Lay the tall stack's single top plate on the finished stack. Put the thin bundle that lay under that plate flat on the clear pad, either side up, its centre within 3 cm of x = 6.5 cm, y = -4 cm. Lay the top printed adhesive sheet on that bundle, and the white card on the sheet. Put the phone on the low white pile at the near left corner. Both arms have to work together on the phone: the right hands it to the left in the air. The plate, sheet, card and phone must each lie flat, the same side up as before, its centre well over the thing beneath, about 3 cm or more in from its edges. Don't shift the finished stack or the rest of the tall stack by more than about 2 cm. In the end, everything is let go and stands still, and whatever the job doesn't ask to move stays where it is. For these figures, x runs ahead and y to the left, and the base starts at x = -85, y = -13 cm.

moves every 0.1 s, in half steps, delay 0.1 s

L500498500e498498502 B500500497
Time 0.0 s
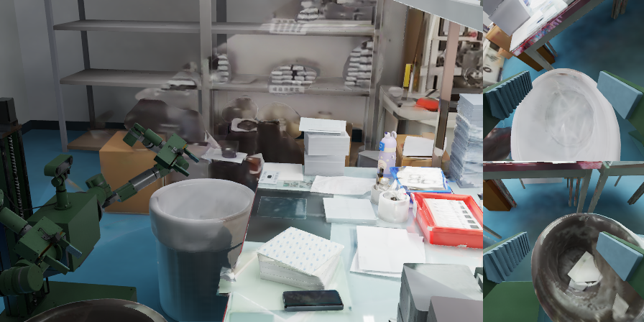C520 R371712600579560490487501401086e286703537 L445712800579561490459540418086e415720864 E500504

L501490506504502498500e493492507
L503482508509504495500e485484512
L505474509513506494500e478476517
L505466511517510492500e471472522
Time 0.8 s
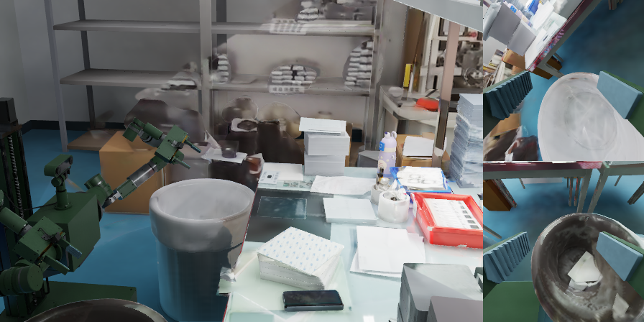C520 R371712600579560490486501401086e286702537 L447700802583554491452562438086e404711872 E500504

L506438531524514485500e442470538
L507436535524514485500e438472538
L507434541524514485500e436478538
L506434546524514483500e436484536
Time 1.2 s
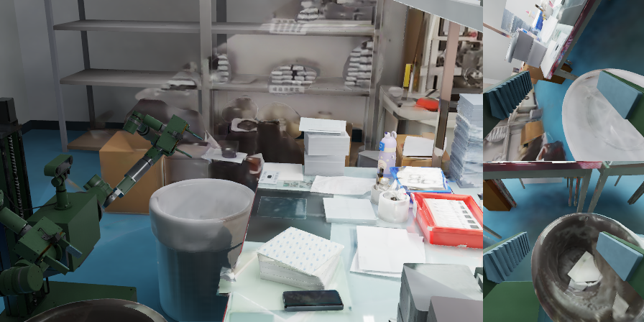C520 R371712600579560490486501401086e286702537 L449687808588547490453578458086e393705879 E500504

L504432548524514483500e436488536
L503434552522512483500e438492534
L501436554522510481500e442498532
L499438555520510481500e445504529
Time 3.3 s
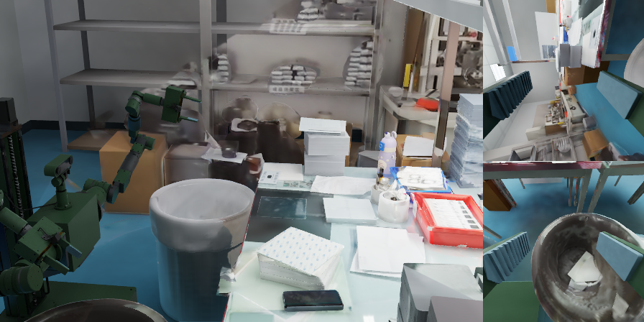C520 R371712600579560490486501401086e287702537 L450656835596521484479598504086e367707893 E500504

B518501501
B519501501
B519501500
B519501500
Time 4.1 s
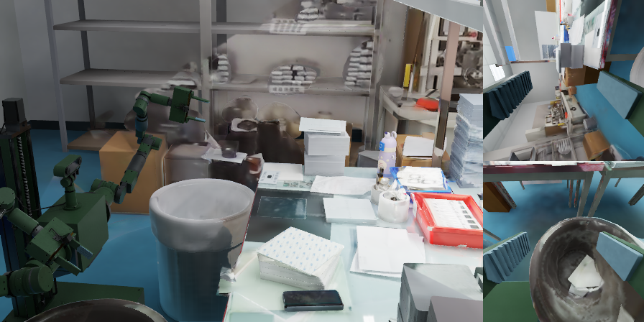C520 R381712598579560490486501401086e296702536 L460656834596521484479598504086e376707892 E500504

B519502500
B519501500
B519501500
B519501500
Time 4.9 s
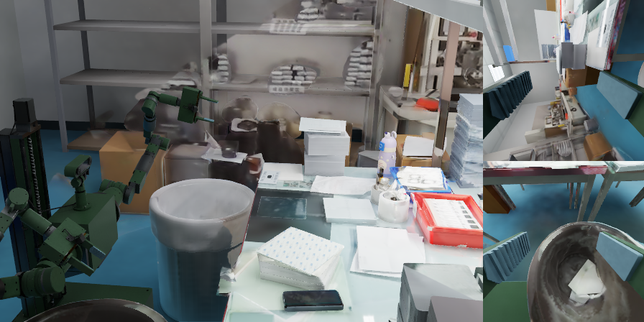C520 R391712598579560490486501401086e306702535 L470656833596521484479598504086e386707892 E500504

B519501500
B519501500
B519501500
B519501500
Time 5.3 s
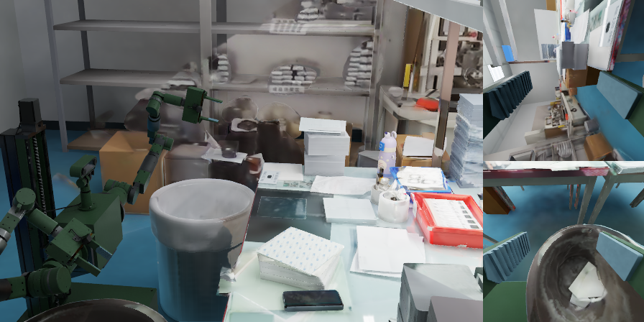C520 R396712597579560490486501401086e311702534 L475656833596521484479598504086e391707891 E500504

B519501500
B519502500
B519502501
B519502501
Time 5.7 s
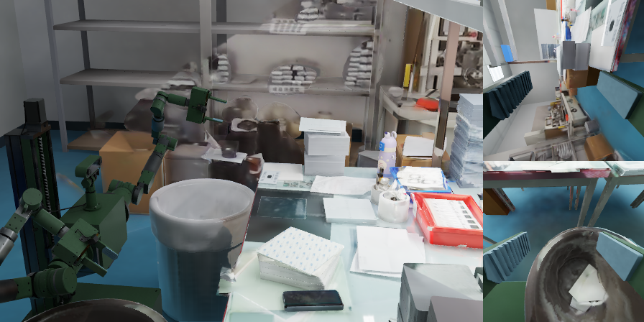C520 R401712597579560490486501401086e316702534 L480656832596521484479598504086e396707891 E500504

B519501500
B519501500
B519501500
B519501500
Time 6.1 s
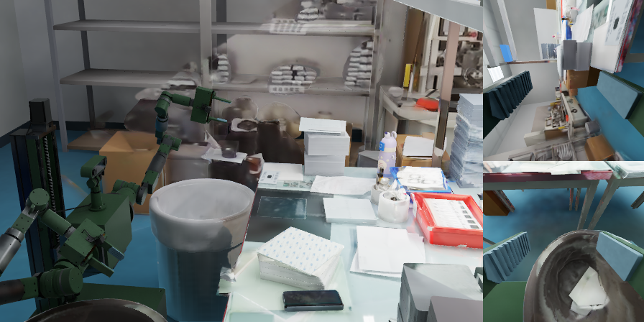C520 R405712596579560490486501401086e321702533 L485656832596521484479598504086e401707890 E500504

B520502500
B520502500
B520502500
B519501500
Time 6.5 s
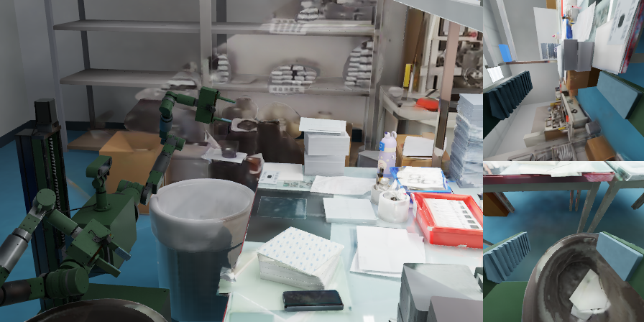C520 R411712596579560490486501401086e326702533 L490656831596521484479598504086e406707890 E500504

B519501500
B519501500
B519501500
B519501500
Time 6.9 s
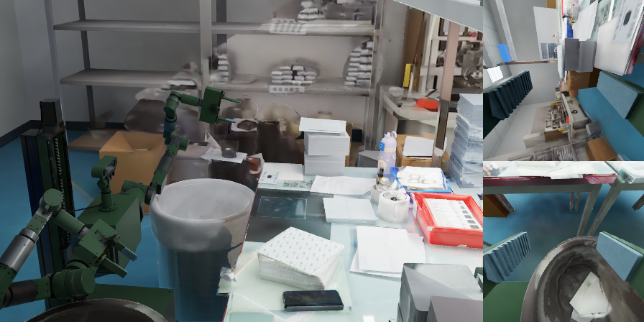C520 R415712595579560490486501401086e331702532 L495656831596521484479598504086e411707889 E500504

B519502501
B519502501
B519502500
B519501500
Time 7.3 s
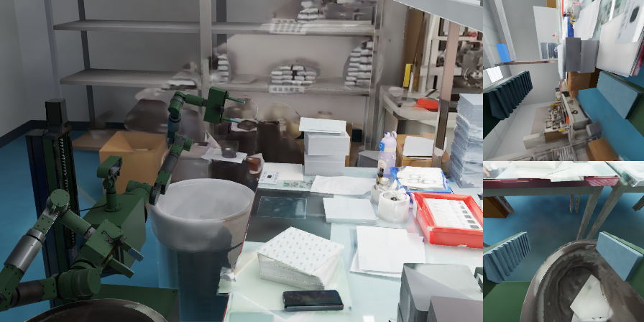C520 R420712595579560490486501401086e336702532 L500656830596521484479598504086e416707889 E500504

B519501500
B519501500
B519501500
B519502500
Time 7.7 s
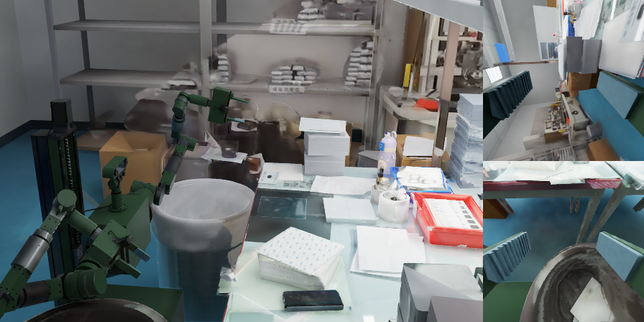C520 R425712594579560490486501401086e341702532 L505656830596521484479598504086e420707888 E500504

B519502500
B520502500
B520501500
B520501500
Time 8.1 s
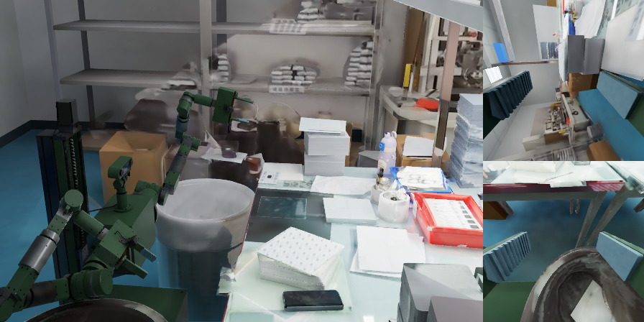C520 R430712594579560490486501401086e345702531 L510656830596521484479598504086e425707888 E500504

B519501501
B519501501
B519502500
B519502500
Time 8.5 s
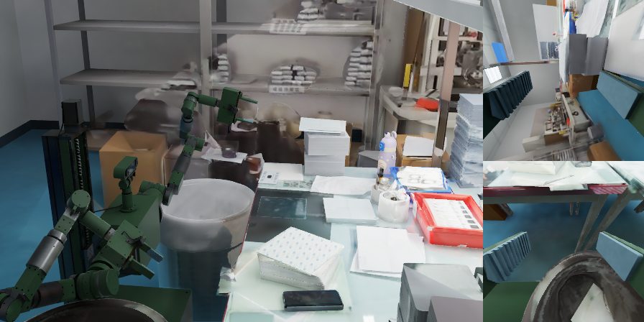C520 R435712594579560490486501401086e351702531 L515656829596521484479598504086e430707888 E500504

B519502500
B519501500
B519501500
B519501500
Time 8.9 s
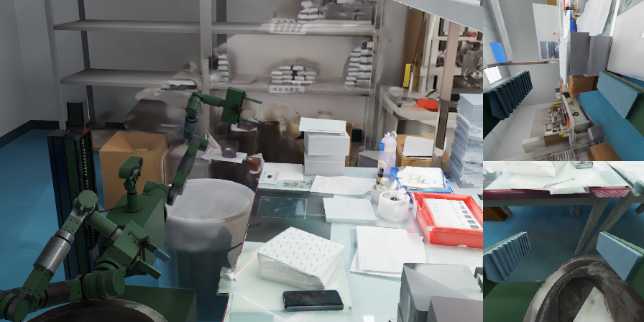C520 R440712593579560490486501401086e355702530 L520656829596521484479598504086e435707887 E500504

B519501500
B519501500
B519502501
B519502501
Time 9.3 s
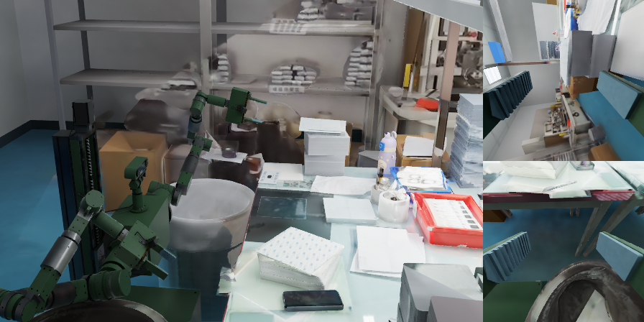C520 R445712593579560490486501401086e360702530 L524656828596521484479598504086e440707887 E500504

B519502500
B520501500
B520501500
B520501500
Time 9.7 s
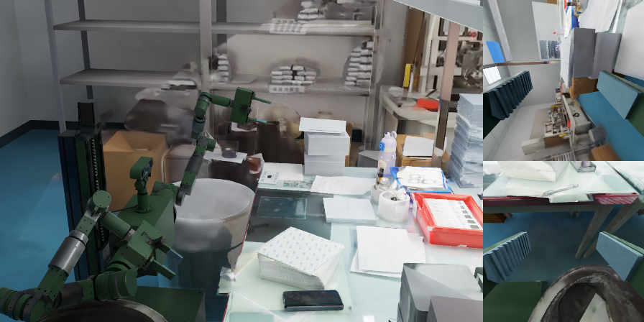C520 R450712592579560490486501401086e366702529 L529656828596521484479598504086e445707886 E500504

B519501501
B519502500
B519502500
B519502500
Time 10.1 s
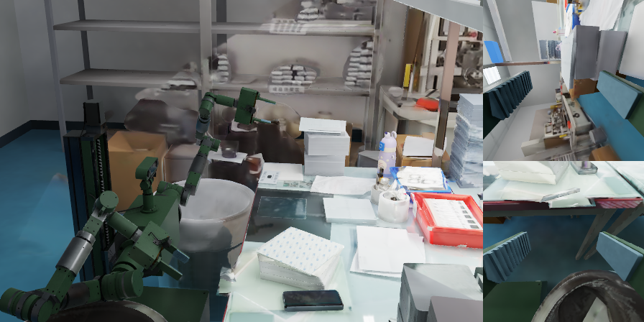C520 R455712592579560490487501401086e371702529 L534656828596521484479598504086e450707886 E500504

B519501500
B519501501
B519501501
B514501500
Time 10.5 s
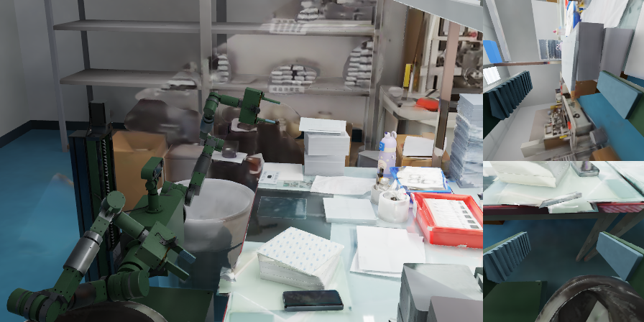C520 R460712592579560490487501401086e375702529 L539656827596521484479598504086e455707886 E500504

B509501500
hold
hold
hold
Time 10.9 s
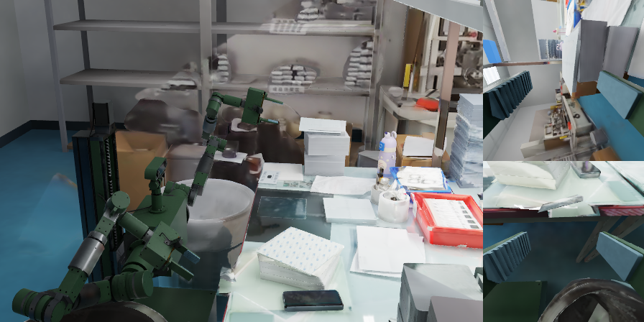C520 R462712591579560490487501401086e378702528 L541656827596521484479598504086e457709886 E500504

hold
L510502503499498496500e501508504
L539514505498496488500e501526510
L567530504496494482500e504544514
L576544494495496478500e502554516
L566552480499502478500e500556516
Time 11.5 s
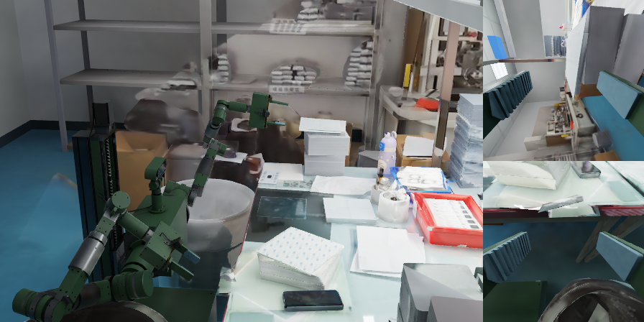C520 R462712592579560490487501401086e378702528 L553661827599508487492600500086e457715888 E500504

L547550472500506482500e498550512
L525536477501506490500e499532508
L509516491e498512502
L502504498
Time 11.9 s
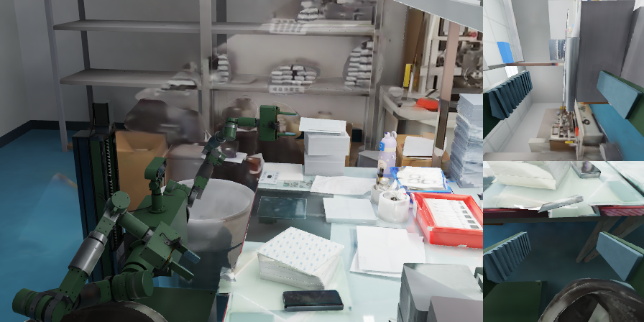C520 R462712591579560490487501401086e378702528 L559668822599500483500600501086e457722890 E500504

hold
hold
hold
L508502501500500500460
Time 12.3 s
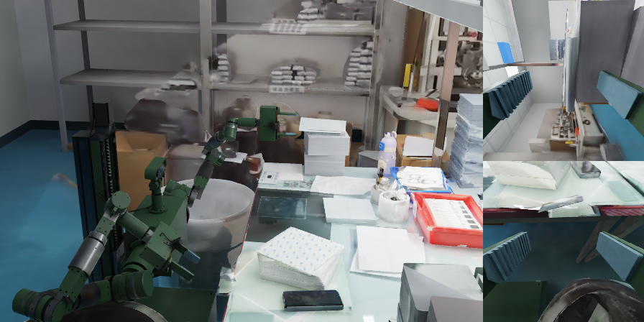C520 R462712591579560490487501401086e378702528 L559668823599500484500600501086e457722890 E500504

L514502500500500500460
L514502500500502500460
L512502498500502500470
L512500498500500500482
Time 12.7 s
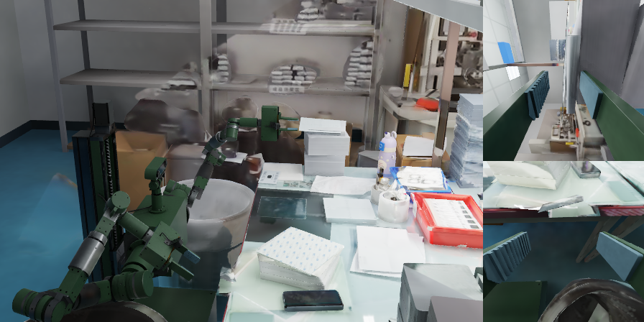C520 R462712591579560490487501401086e378702528 L561668823598500483500600500029e457722890 E500504

L512500498500500500494
L510500499
L510502499
L510502499
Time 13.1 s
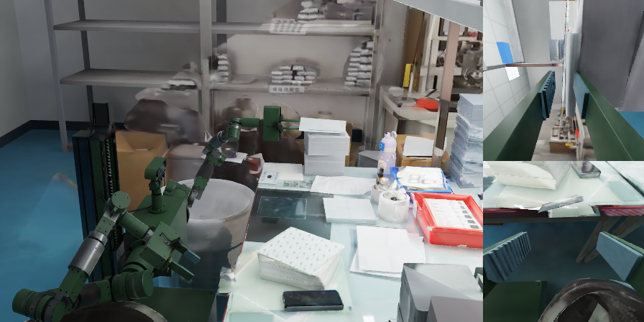C520 R462712592579560490487501401086e378702528 L564668823598500483500600500024e458722890 E500504

L508500499
L506500499
L506500497
L506500497
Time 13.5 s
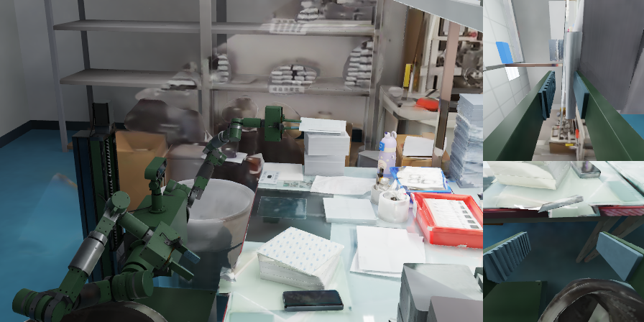C520 R462712591579560490487501401086e378702528 L565669822598500483500600500024e458721889 E500504

L504500499
L504500499
L506500499
L506500499
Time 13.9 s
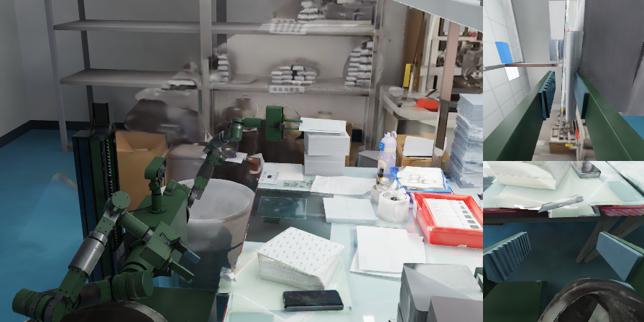C520 R462712592579560490487501401086e378702528 L566668822598500483500600500024e459721889 E500504

L506500499
L504500498
L504500498
L504500498
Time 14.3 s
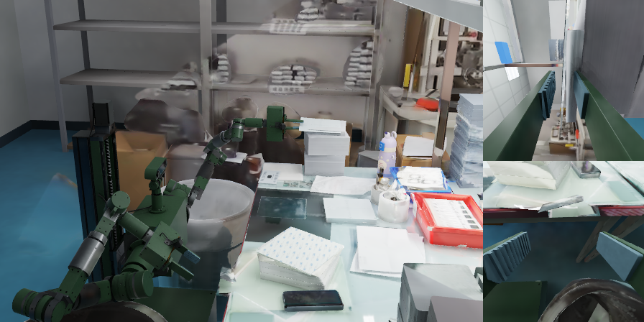C520 R462712592579560490487501401086e378702528 L567668822598500483500600500024e459721889 E500504

L506500499
L506500499
L504502499
hold
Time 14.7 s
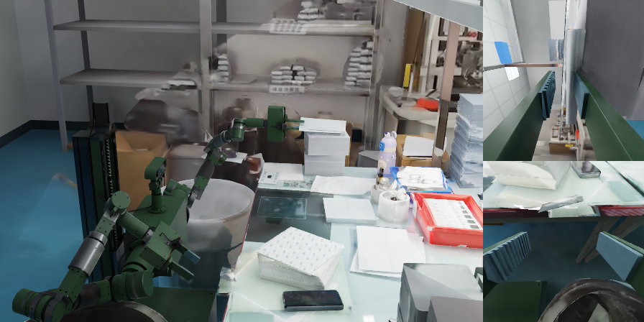C520 R462712592579560490487501401086e378702528 L568669822598500483500600500024e459720889 E500504

hold
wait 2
L500500500500500500477
L500500500500500500477
L500500500500500500492
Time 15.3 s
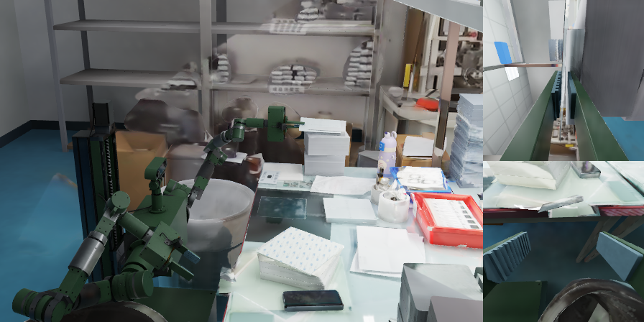C520 R462712592579560490487501401086e378702528 L568669822598500483500600500003e459720889 E500504

hold
hold
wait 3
L500490500499500492498
L498482500498500486498
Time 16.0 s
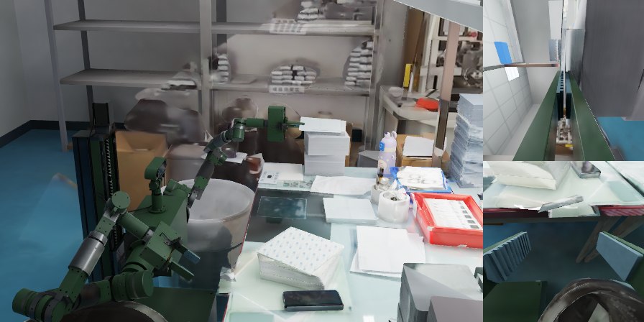C520 R462712592579560490487501401086e378702528 L568667822598497483503600500003e459721889 E500504

L498482500498500484498
L498480500496500482498
L500482500498500482498
L500482500498500484498
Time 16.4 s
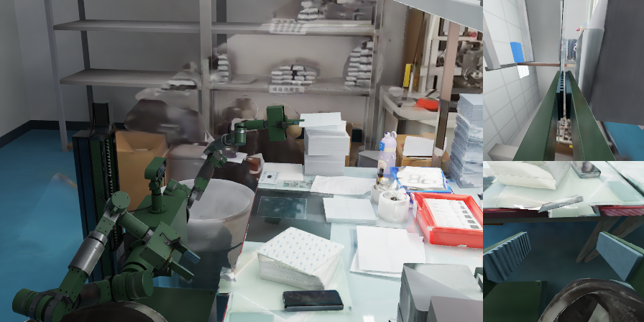C520 R462712592579560490487501401086e378702528 L568663822597485483515599498003e459724890 E500504

L498482500498500484498
L498482500498500482498
L500490500499500490498
hold
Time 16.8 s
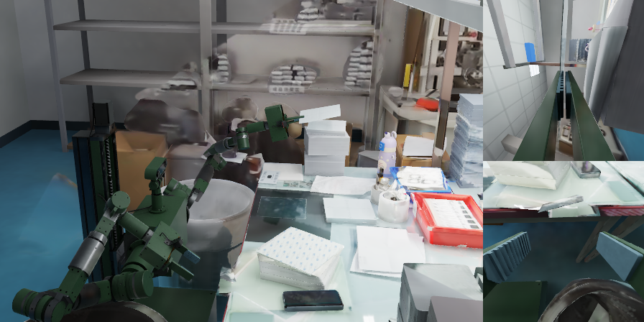C520 R462712592579560490487501401086e378702528 L568660822595474483525597496003e459727890 E500504

hold
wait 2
L503500494e504494498
L513500472501504504498e513478492
L523500443499508510498e526454483
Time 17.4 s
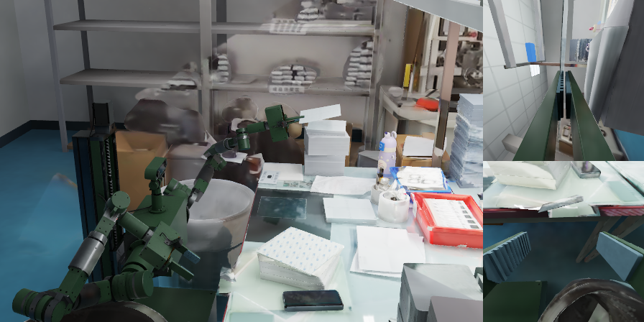C520 R463712592579560490487501401086e378702528 L569660820595475482524597496003e461724889 E500504

L533500413500510514498e537430471
L540502388502512516498e545410456
L544506368502512520498e549396442
L542514350503512524498e551384425
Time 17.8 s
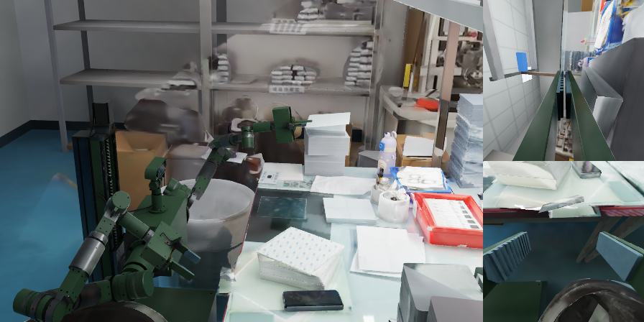C520 R463712592579560490487501401086e378702528 L577661798596487475512599494003e469707880 E500504

L538524336503510526498e549376405
L534532331505506526498e545374388
L527540327507504525498e538376370
L519550330509500525498e531384355
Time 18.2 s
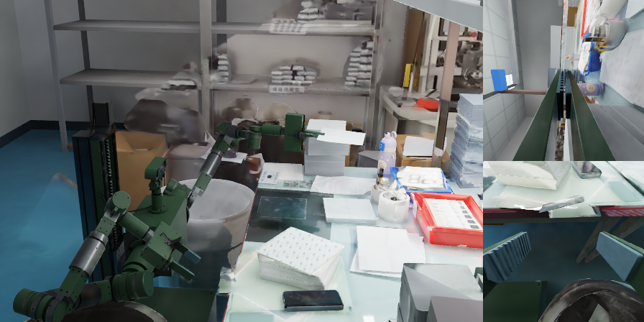C520 R463712592579560490487501401086e378702528 L584668764595507470492600496003e478683857 E500504

L512556335509496523498e521394340
L507562344508492519498e510408334
L500566355510490517498e499424329
L494568370510488513498e489440332
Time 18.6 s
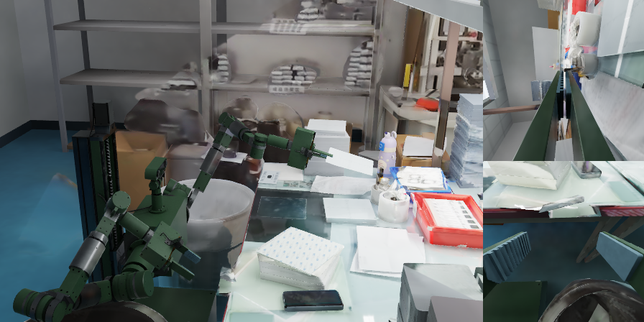C520 R463712592579560490487501401086e378702528 L586681732594523475476597501003e480664825 E500504

L490566384507488509498e482458339
L490562401509488505498e479472349
L487556415506488503498e477486364
L487550429504488501498e477494382
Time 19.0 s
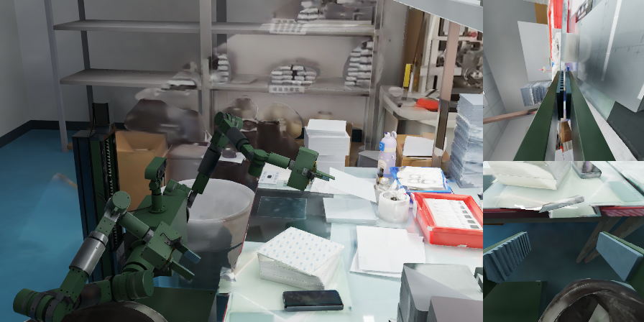C520 R463712592579560490487501401086e378702528 L584694711595529486471596503003e477656795 E500504

L489540447504490501498e478500406
L491530463504494501498e484502433
L493516477e489502461
L497506492e496502484
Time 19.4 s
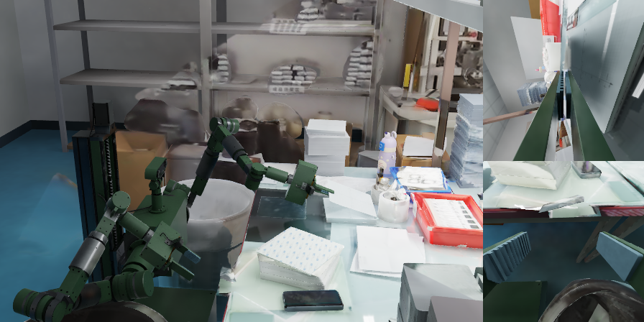C520 R463712592579560490487501401086e378702528 L582700702595530491470595503003e474656779 E500504

hold
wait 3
L500502498
L500504498
L500506498
